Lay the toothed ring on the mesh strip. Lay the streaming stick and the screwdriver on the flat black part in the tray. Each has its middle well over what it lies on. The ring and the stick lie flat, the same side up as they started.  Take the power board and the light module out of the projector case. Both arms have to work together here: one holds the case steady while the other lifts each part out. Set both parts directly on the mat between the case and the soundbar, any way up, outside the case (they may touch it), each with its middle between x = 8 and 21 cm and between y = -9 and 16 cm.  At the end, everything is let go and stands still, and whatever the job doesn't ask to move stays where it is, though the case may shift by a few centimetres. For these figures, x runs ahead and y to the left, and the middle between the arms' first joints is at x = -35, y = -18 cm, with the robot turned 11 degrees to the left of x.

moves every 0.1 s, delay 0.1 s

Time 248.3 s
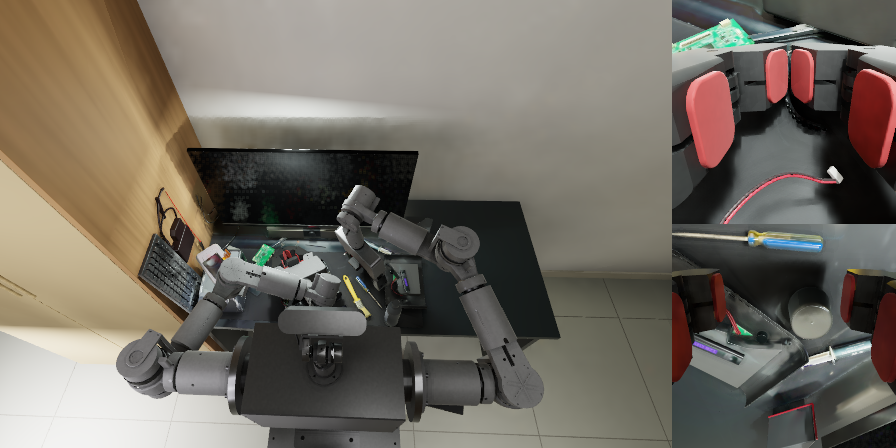C556 R525809406518597515437500578106e568699363 L443822435463557574590503543009e424733369

L500504500500500500505
L500502500
hold
Le498506499
Le498506499
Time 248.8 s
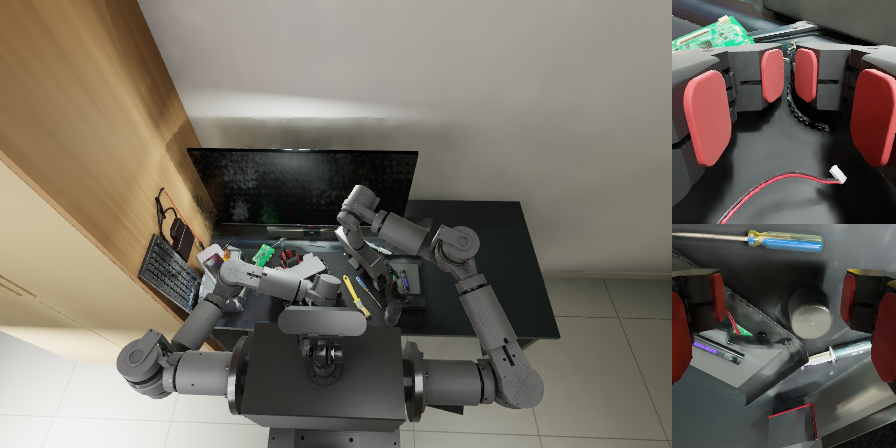C556 R525809406518597515437500578106e568699363 L442823436463556574590503543014e424735368

hold
hold
hold
hold
hold
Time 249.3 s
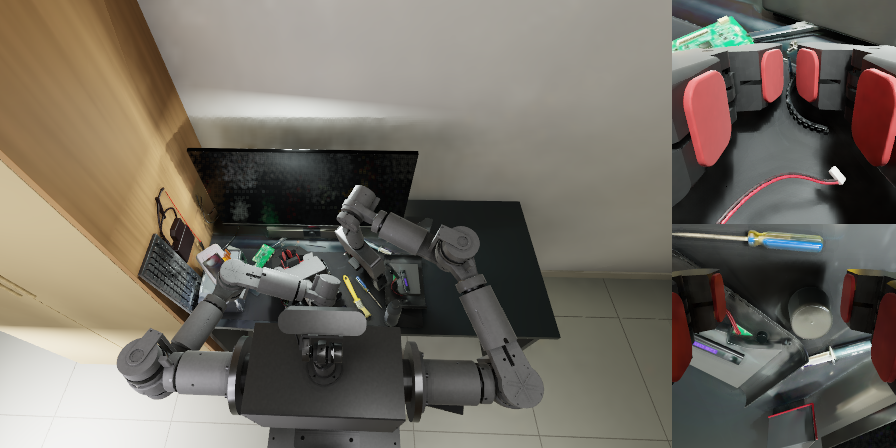C556 R525809406518597515437500578106e568699363 L443823436463556574590503542017e423736368

hold
hold
L500500501500500500506
L500500500500500500508
L500500500500500500506
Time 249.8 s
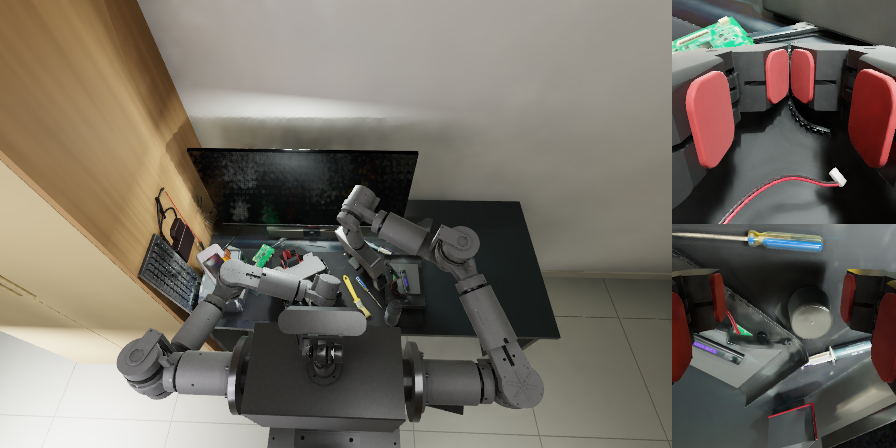C556 R525809406518597515437500578106e568699363 L443823436463556574590503543009e423736368

hold
hold
hold
hold
hold
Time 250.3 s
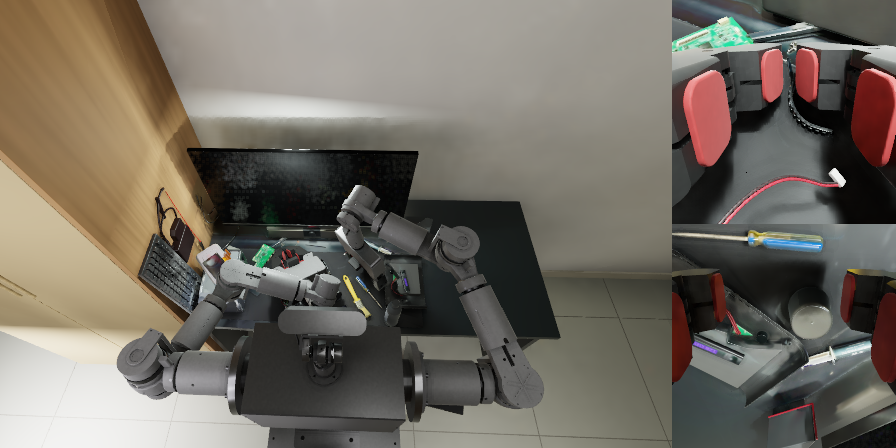C556 R525809406518597515437500578106e568699363 L443823436463556574590503543017e423736368

hold
L500500500500500500505
L501500500500500500505
L500500500500500500507
L500500500500500500506
L500500500500500500506
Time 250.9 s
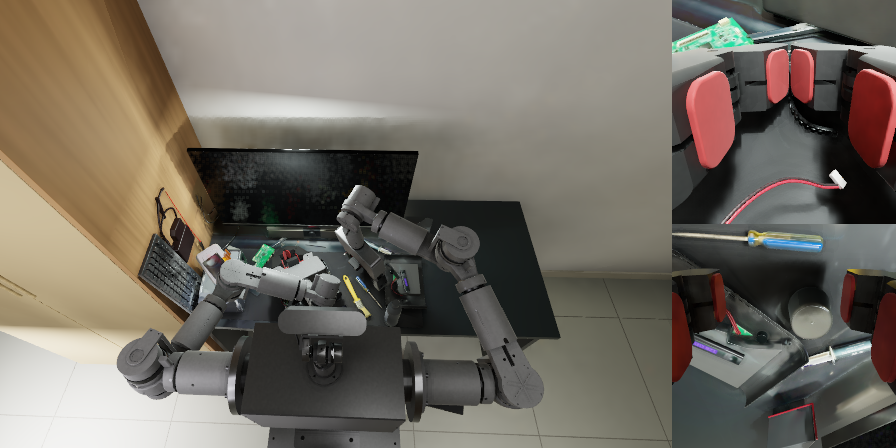C556 R525809406518597515437500578106e568699363 L442823436463556574590503543009e423736368

hold
hold
hold
hold
hold
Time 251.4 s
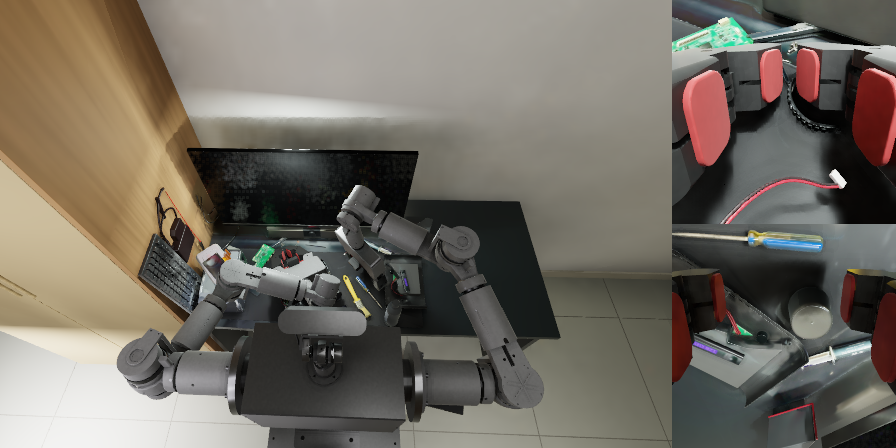C556 R525809406518597515437500578106e568699363 L442823436463556574590503543017e423736368

hold
hold
L500500500500500500506
L500500500500500500508
L500500500500500500505
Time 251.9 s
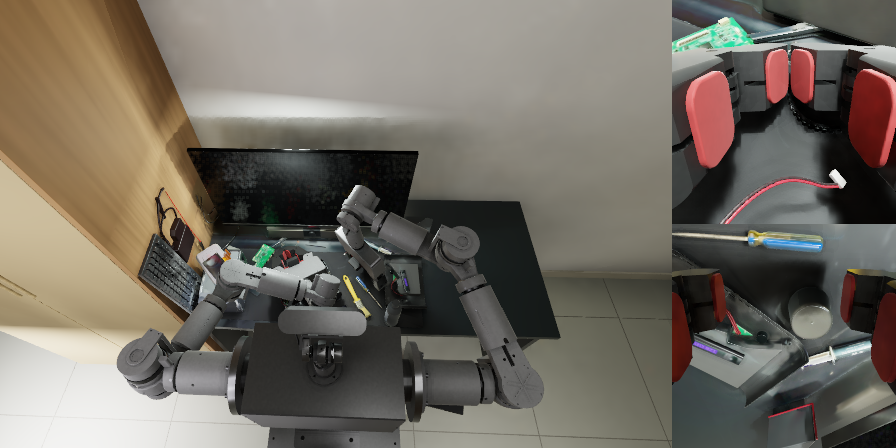C556 R525809406518597515437500578106e568699363 L442823436463556574590503543009e423736368

L500500500500500500505
hold
hold
hold
hold
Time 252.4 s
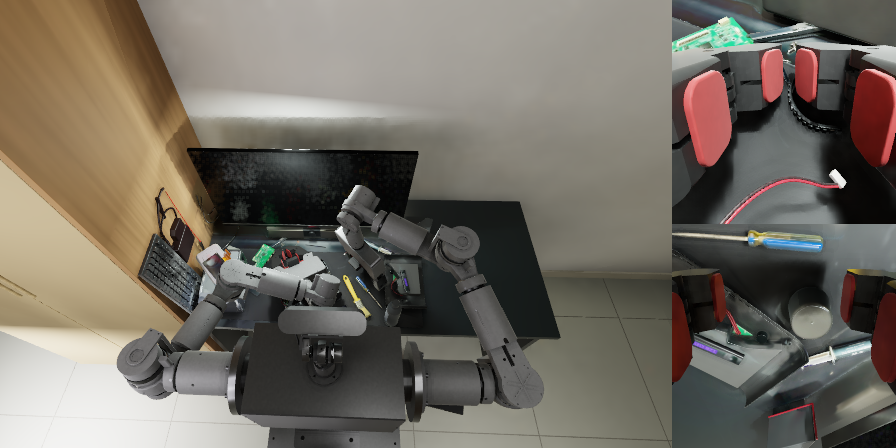C556 R525809406518597515437500578106e568699363 L442823436463556574590503543017e423736368

hold
hold
hold
hold
L500500500500500500505
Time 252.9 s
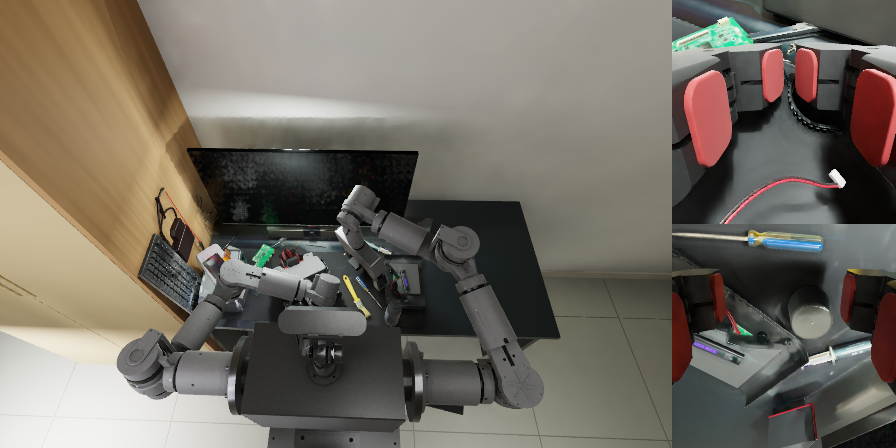C556 R525809406518597515437500578106e568699363 L443823436463556574590503543013e423736368

L500500500500500500507
L500500500500500500508
L500500500500500500507
L500500500500500500510
L500500500500500500508
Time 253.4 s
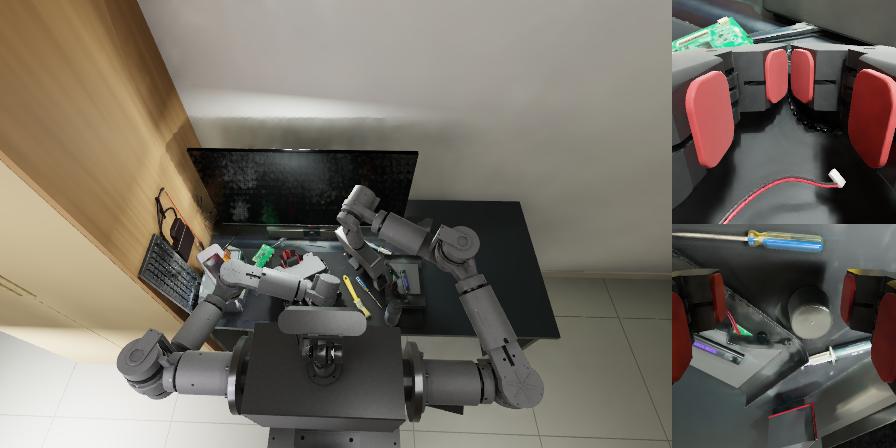C556 R525809406518597515437500578106e568699363 L443823436463556574590503543010e423736368

L500500500500500500507
L500500500500500500508
L500500500500500500506
L500500500500500500505
L502500497500500500513
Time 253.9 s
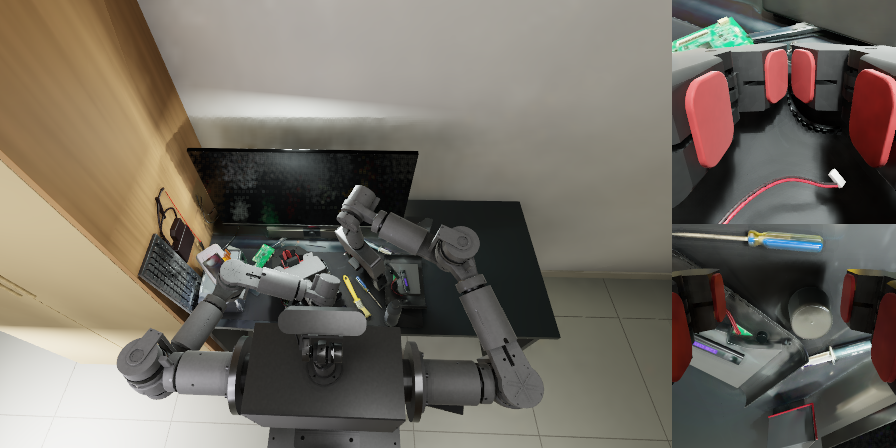C556 R525809406518597515437500578106e568699363 L443823436463556574590503543011e423736368

L505499495500500500511
L503500497
L500501499
hold
Le499505499
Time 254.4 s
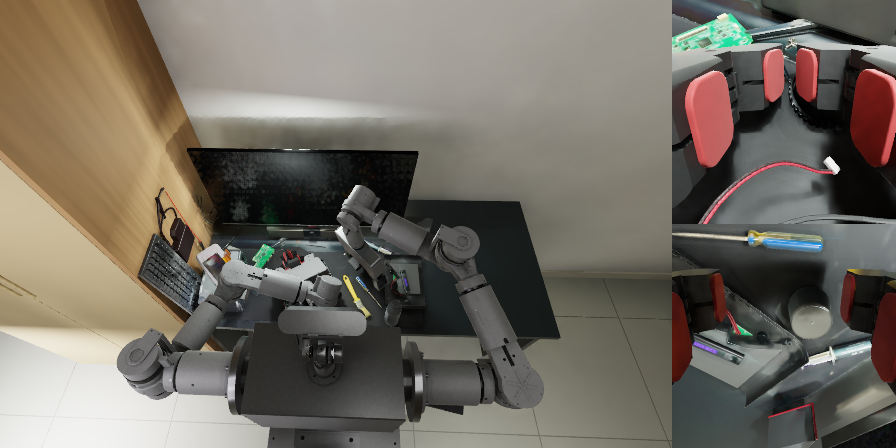C556 R525809406518597515437500578106e568699363 L444823435463556574590503543010e424736368

L500501500500500500510e499505499
hold
hold
hold
hold
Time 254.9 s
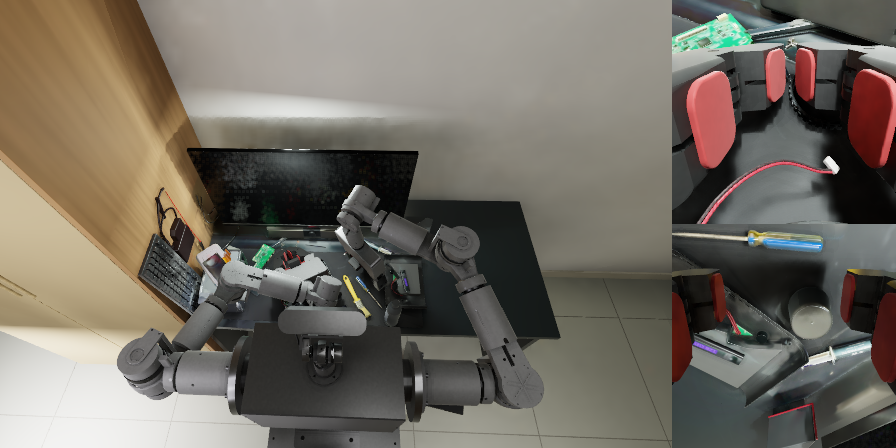C556 R525809406518597515437500578106e568699363 L444823435463556574590503542020e424737368

hold
L500502500499500500479
L500503500498500499479
L500504500
L499504501497500499500
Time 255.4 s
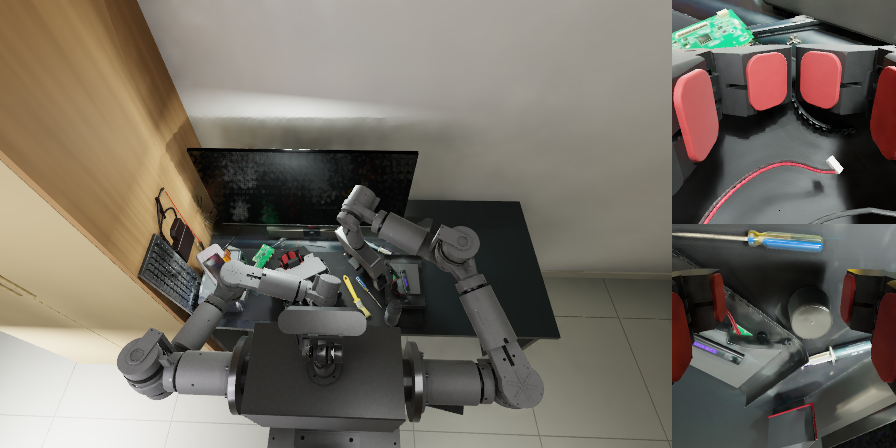C556 R525809406518597515437500578106e568699363 L443824435463557573590503543001e423737368

L500503501497500499500
L500502501498500499500
Le495506500
Le497506500
hold
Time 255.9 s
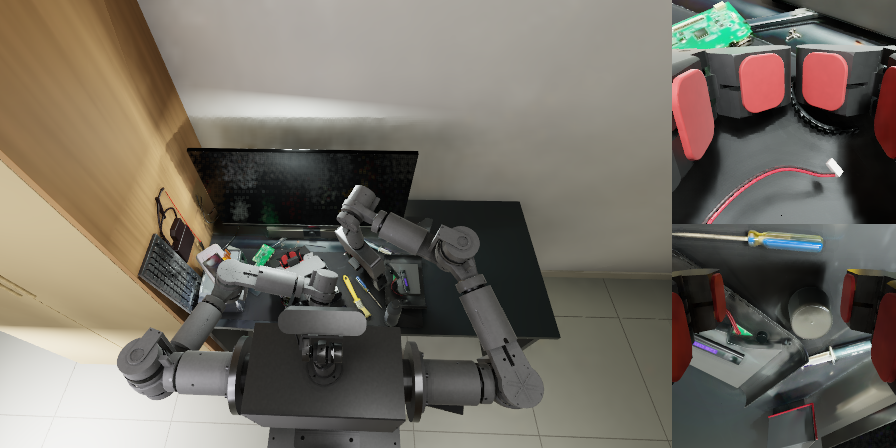C556 R525809406518597515437500578106e568699363 L443825435464560571590503543001e421737369

hold
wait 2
L500496500
L500492500
L500485500
L500479500
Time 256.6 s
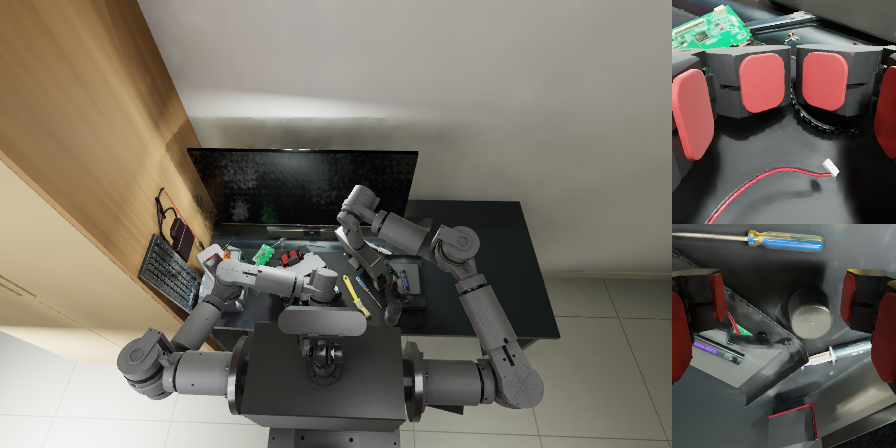C556 R525809406518597515437500578106e568699363 L444823435465561571590503543001e420736369

L499476500
L500476500
L500486500
L500497500
L500500500
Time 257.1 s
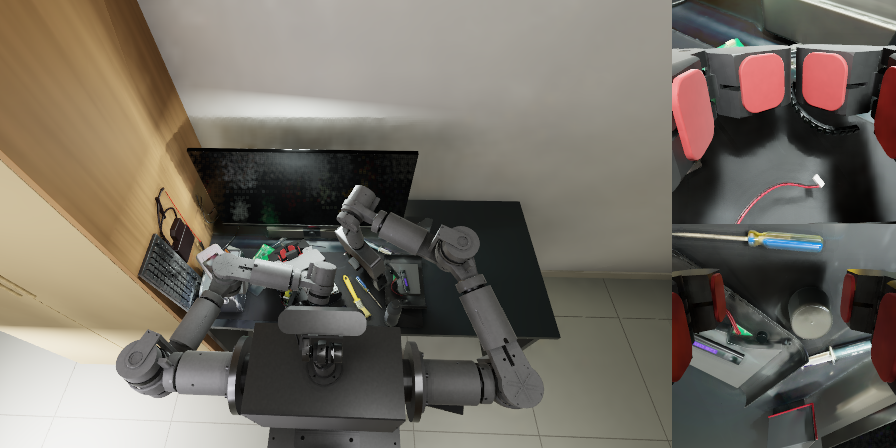C556 R525809406518597515437500578106e567700364 L444814435464561571590503543001e420731371

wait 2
R498508498
R495516497
R495519497
R497520497
R498517498
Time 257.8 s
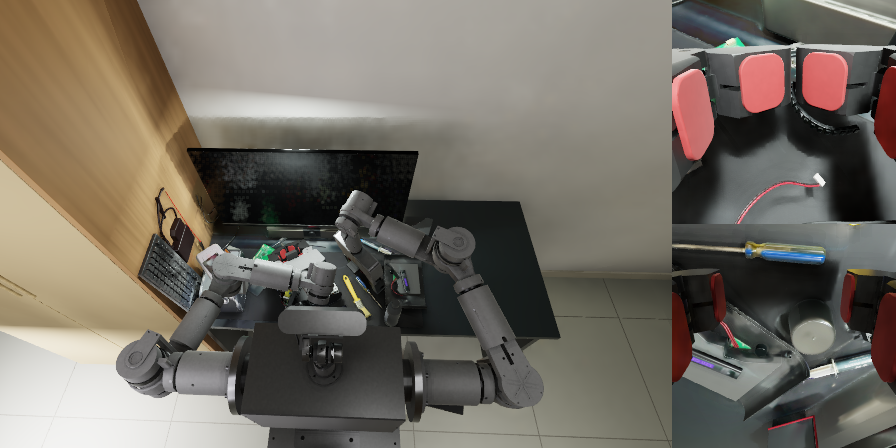C556 R524816405518597514437500578106e567703364 L444814435464561571590503543001e420731371

R499513499e502514504
R500507500e502510503
hold
hold
hold
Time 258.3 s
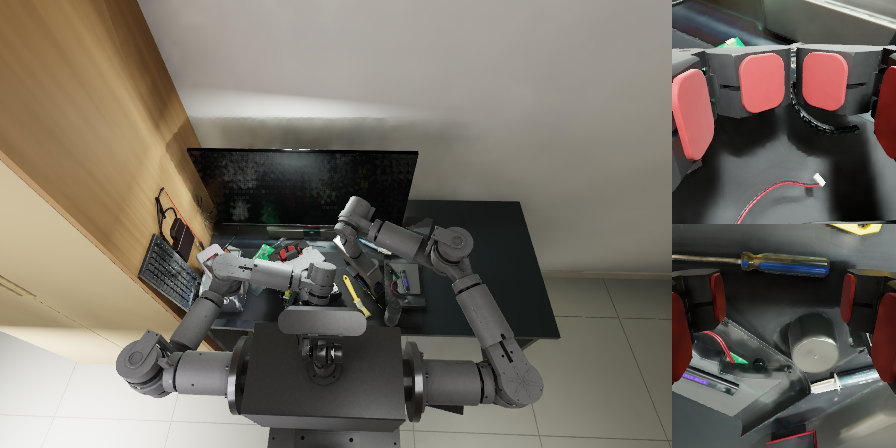C556 R523820405518597515437500578106e567708365 L444814435464561571590503543001e420731371

hold
R500502500
R500502500
R500502500
R500503500
R500503500e502509502
R500502500e502510502
R501502500
R500503500
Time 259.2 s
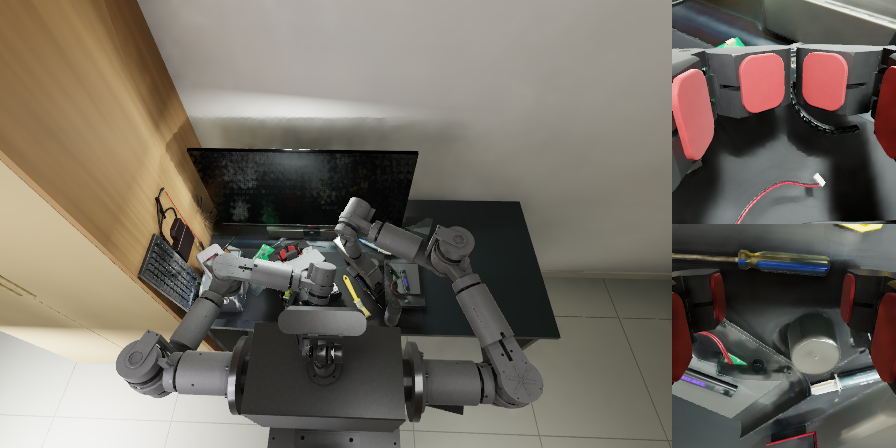C556 R524822405518597515437500578106e567710366 L444814435464561571590503543001e420731371

R500503500
R500502500
R500502500
R500502500
R500503500
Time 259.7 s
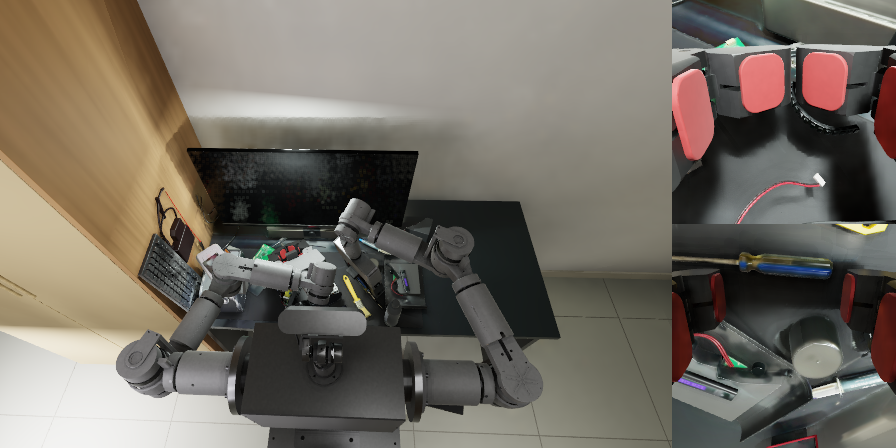C556 R524823405518597515437500578106e567711366 L444814435464561571590503543001e420731371

R500503500e502509502
R500502500e502510502
R500500500
R500500500
hold
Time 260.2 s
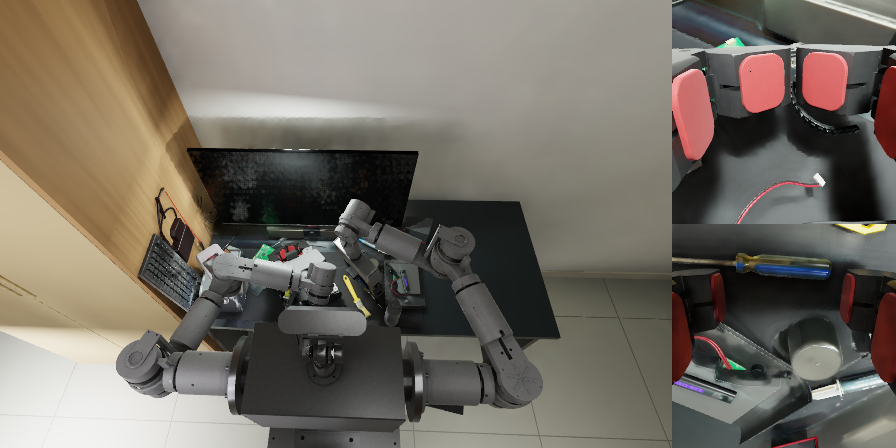C556 R524823405518597515437500578106e567713366 L444814435464561571590503543001e420731371

hold
R499500499
R499500498
R499500498
R498499498
R499499498
hold
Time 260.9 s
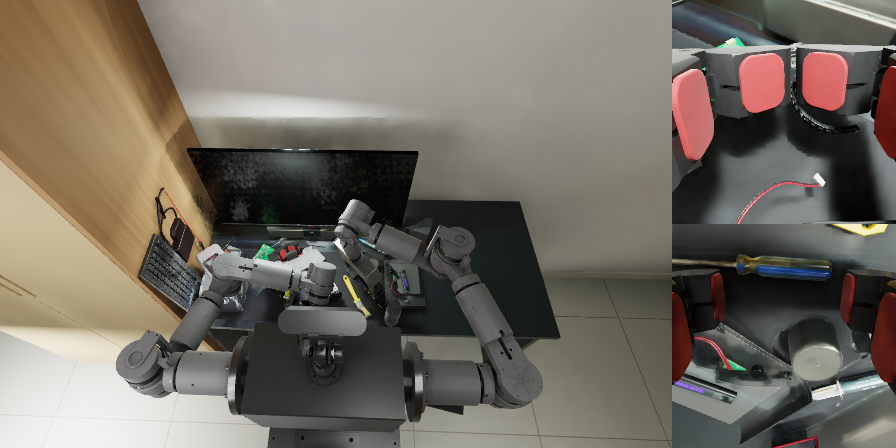C556 R523823405518597515437499578106e568713366 L444814435464561571590503543001e420731371

hold
hold
hold
R500500500500500501460
R500500500500500500460
R500500500500501500460
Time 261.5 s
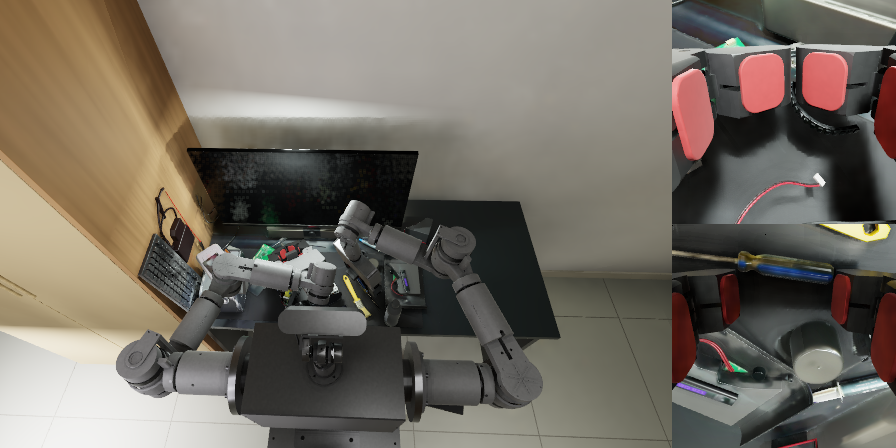C556 R523823405518597515437500578061e568713366 L444814435464561571590503543001e420731371

R499500500500500500460
R499500500500500500460
R500500500500500500460
R500500500500500500460
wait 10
R500488500
R501475500
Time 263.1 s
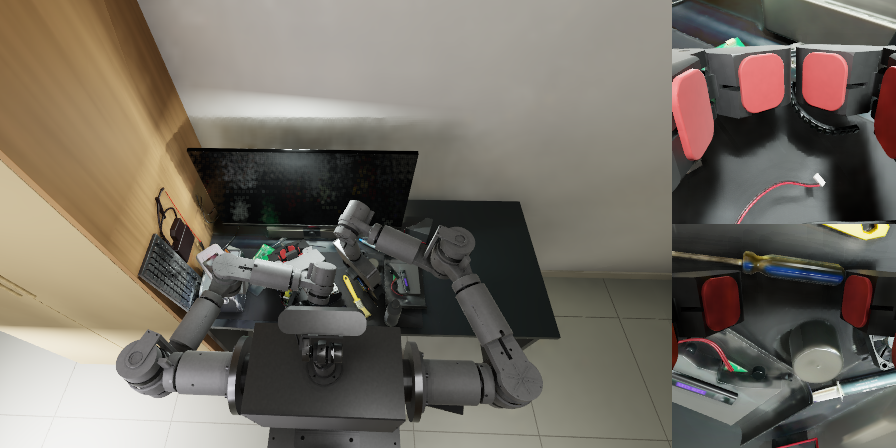C556 R523822404518597515437500578053e568712366 L444814435464561571590503543001e420731371

R506467501500502500490
R512464502500504500490
R533478505500510500490 L492497493497493498499
R550493507500515500490 L484493486495487496499
R557498508500517500490 L480492480494483496499
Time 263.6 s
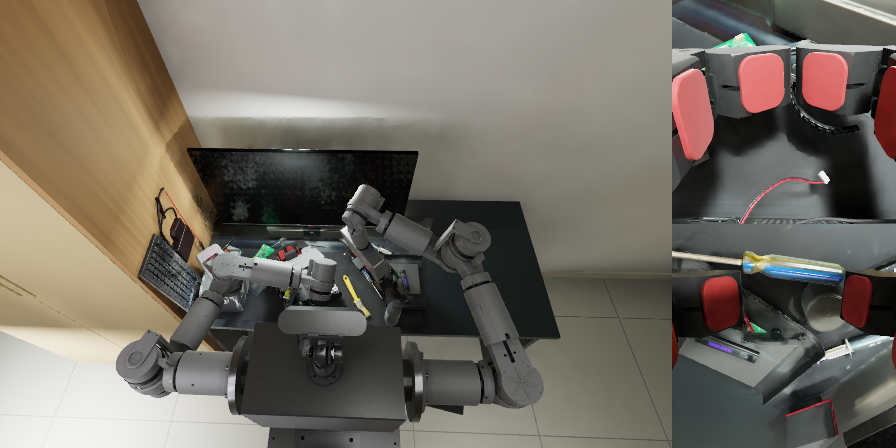C556 R535809406519597512448499586053e577705367 L440812432460564565586502551001e420730371

R558499509500517500490 L478492477493481495499
R557500507500517500490 L479495474494480495499
R557500507500517500490 L479498474495479495499
R544509506500513500490 L479501473496479496499e502490500
R531517504500509500490 L480503471497479496499e501490500
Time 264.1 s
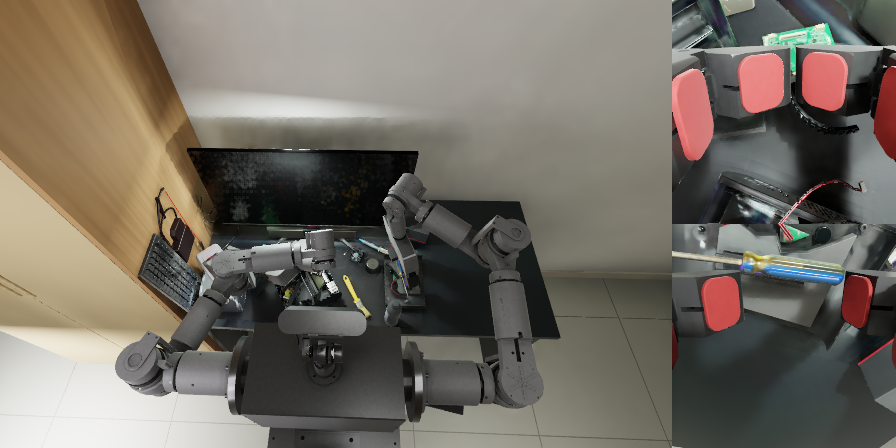C556 R565810409522597506476499597053e597706369 L428811419445574539561503579001e421727370

R514518501499504500490 L481509471498479497499
R503516500 L480514471498479497499
R500511500 L486521479500486499499
R500506500 L493527487500493501499
R500503500 L497521494500497501499e504505498
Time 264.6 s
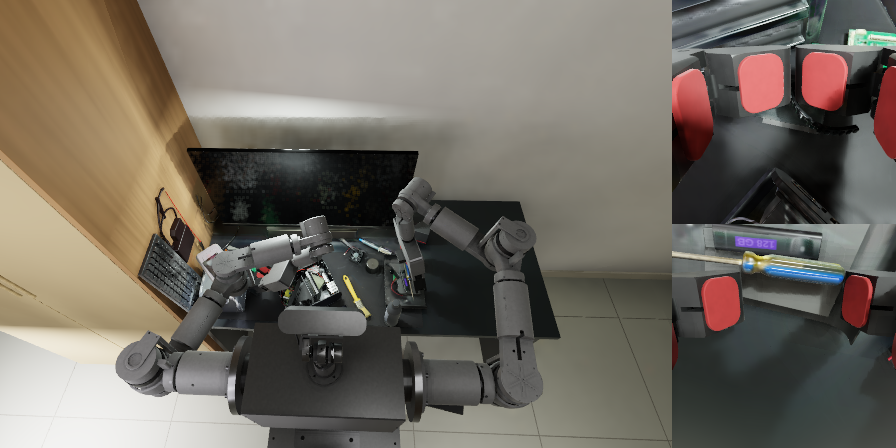C556 R568817409522597504479500598053e602709369 L419819407439577520535503593001e421728370

L499512498e502498500
L500505500
hold
hold
hold
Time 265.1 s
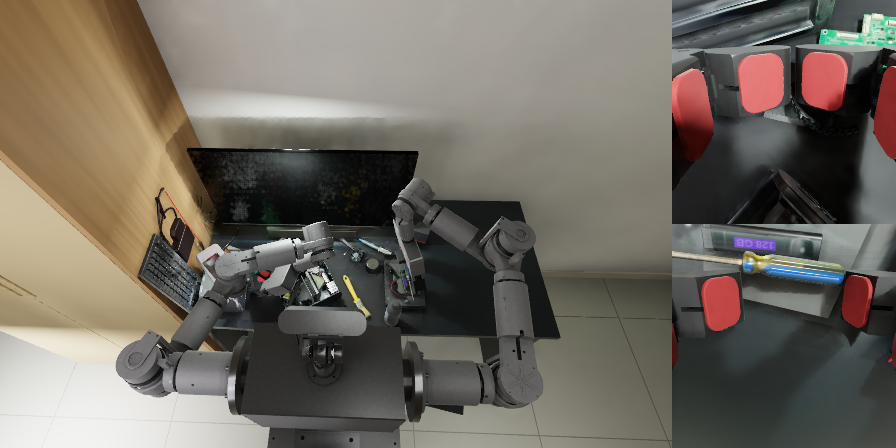C556 R568817409522597504479500598053e602710369 L419822407438576520535503594001e422730370

R504500501 L499500500
R508500501
R508500500 L498500501
R506500500 L498500501
R503500500
hold
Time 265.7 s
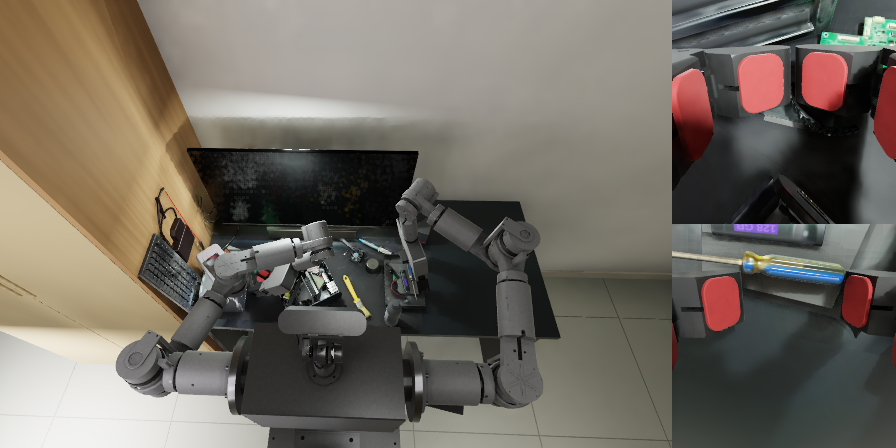C556 R571817409522597505480500598053e604710369 L418822407438576520534503594001e422730370

hold
hold
R500500500500500500508 L499500500500500500508
hold
hold
hold
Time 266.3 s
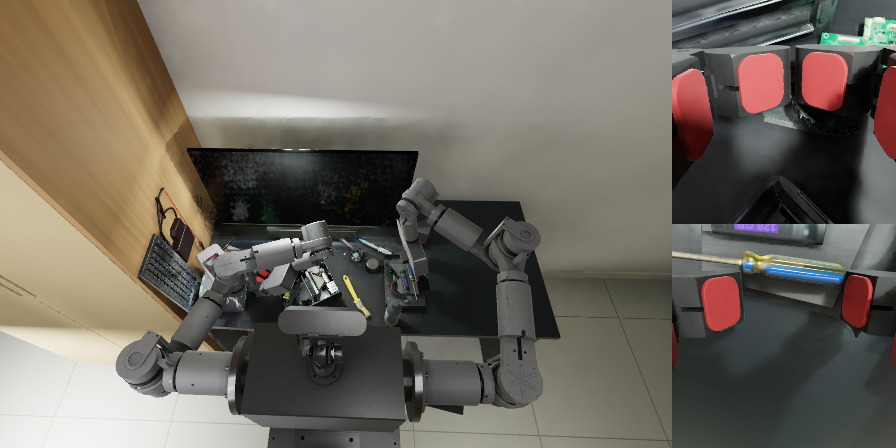C556 R571817409522597505480500598053e604710369 L418822407438576520534503594001e421729370

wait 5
R500500500500500500540 L500499500500500500540
R500500500500500500540 L501499500500500500540
R500500500500500500533 L503496499500500500540
R500500500500500500519 L505494499500500500540
R502498499500500500505 L510487497500500500540
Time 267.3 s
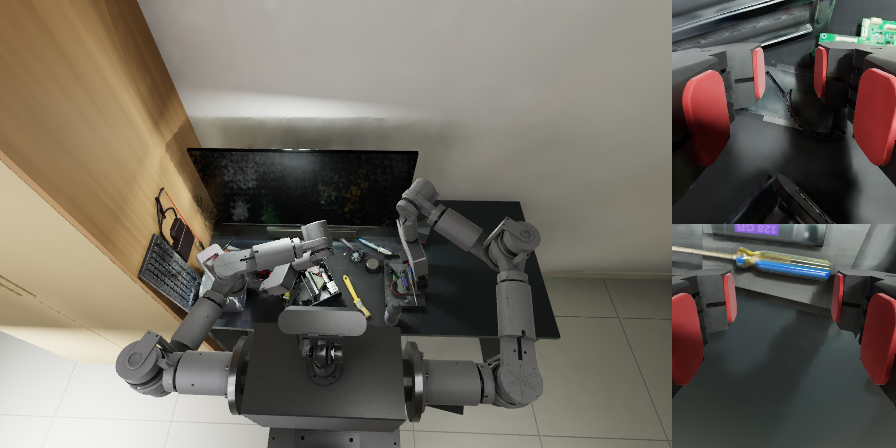C556 R571817409522597504480500598106e605709369 L419821407438576521534502594082e423727370

R504497499 L514482495500500500525
R505492500 L514474496500500500508
R505486500 L513469496e512471496
R504480500 L513456500498503495500e493455503
R502476500 L515444503495506489500
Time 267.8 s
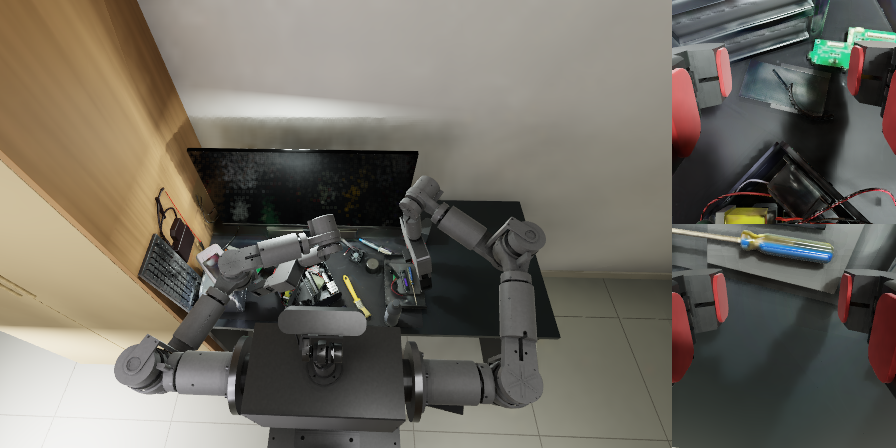C556 R573813409522597505479500598106e606707368 L426808404440577520535503594106e426718368

R499473500 L518443507493509484500
R497472500 L523446509492511481500
R494477499 L522458507493508485500e474462498
R493482498 L519470503495506489500e487471494
R496491499 L512485501498503494500
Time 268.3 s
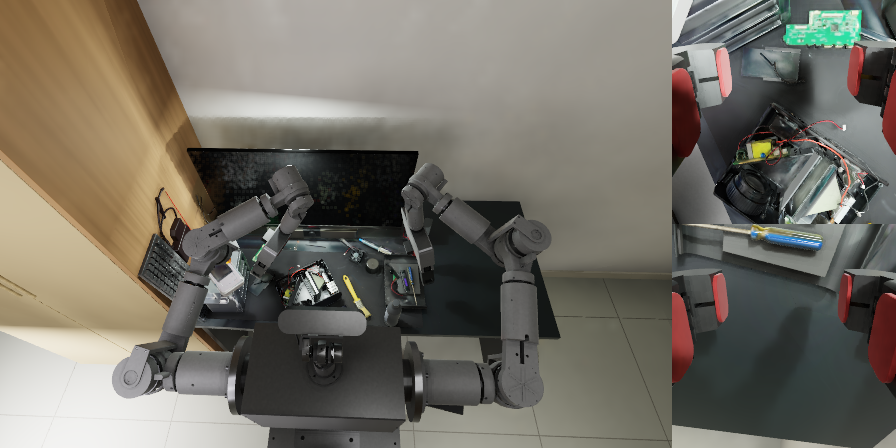C556 R572799408523597505480500598106e604701367 L437781407467593516551504586106e412697370

R499498500 L503496500
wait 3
Le499500500
L502501499501499500500e499498499
L504501497502497499500e500495498
L505501495502495499500e500493497
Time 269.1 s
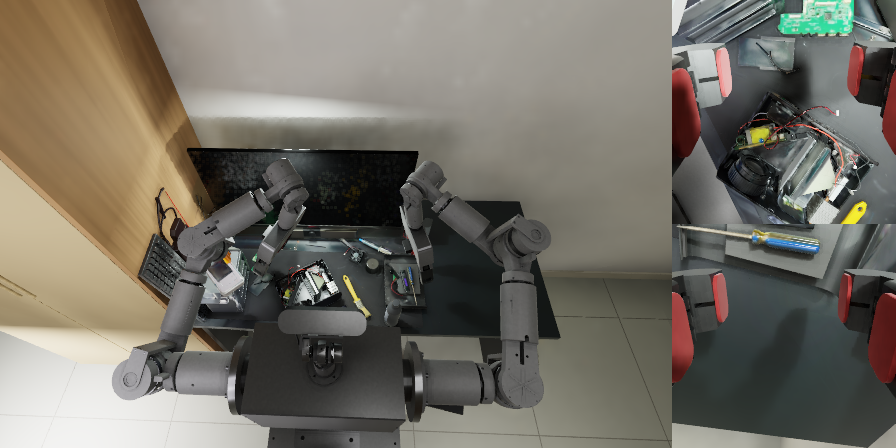C556 R571798409522597505479500598106e603700367 L438781407469594516550502586106e411693369

L506503494503493499500e503491496
L507504491503491499500e503490495
L507505488503489498500e503488494
L506507485503487498500e503487493
L505510482503485499500e504486492
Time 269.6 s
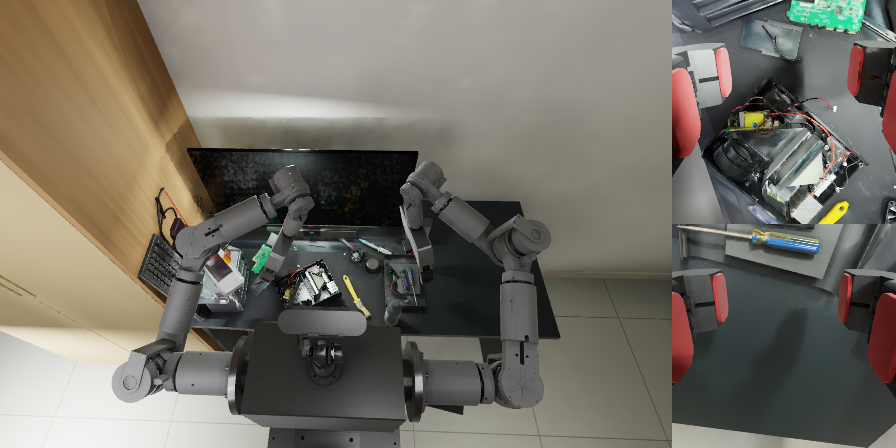C556 R571798409522597505479500598106e603700367 L441783402468594516535496594106e412688367

L502511480503482499500e505485491
L500513477502479498500e503485491
L499514474502476498500e503485491
L498514473502474499500e505485490
L498515472502471499500e505485489
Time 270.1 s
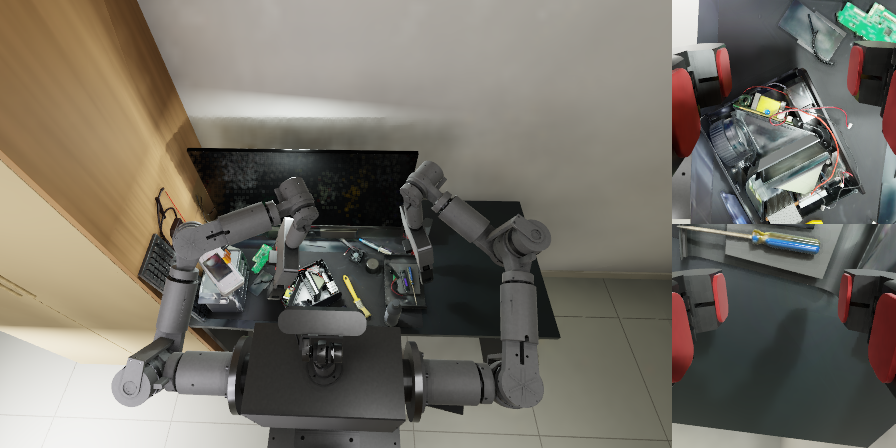C556 R571798409522597505479500598106e603700367 L441790389466594506491491599106e414680361

L498515472503469499500e503485489
L498514473503467498500e502485489
L500513476503464498500e502485489
L503511479503462499500e504488490
L506510482503462498500e503488490
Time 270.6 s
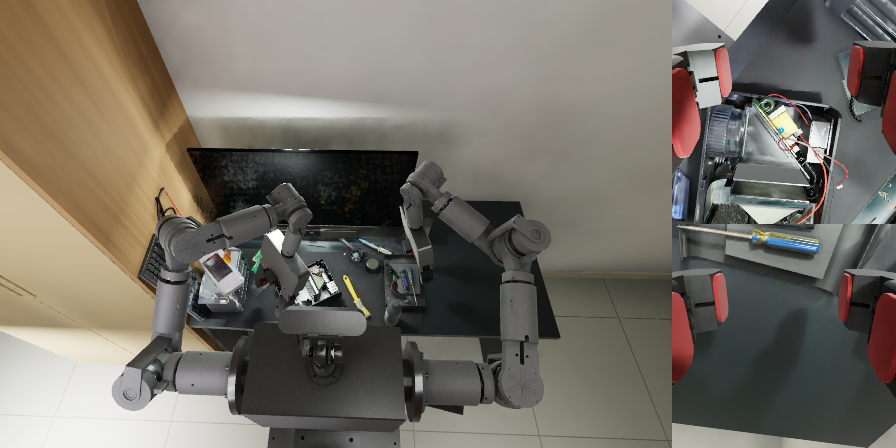C556 R571798409522597505479500598106e603700367 L440798375470595490433486573106e415672356

L509509487503461498500e502488490
L511507493504461498500e502489490
L513505499504462498500e501489490
L514503504504463498500e501491491
L514501508504466497500e500491492
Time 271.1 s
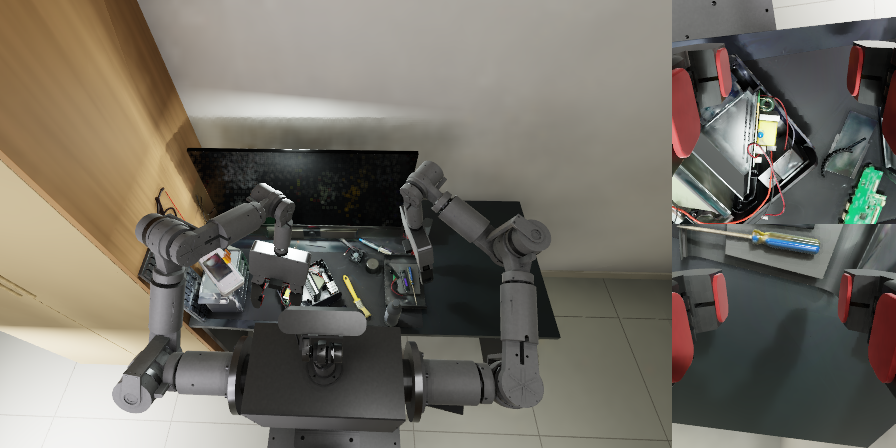C556 R571798409522597505479500598106e603700367 L445802372485597479401487509106e416667351

L513500512503469497500e500492492
L512499514503472497500e501494494
L510498514503476498500e499494494
L507498512502481498500e500496496
L505498510502486498500e500497497
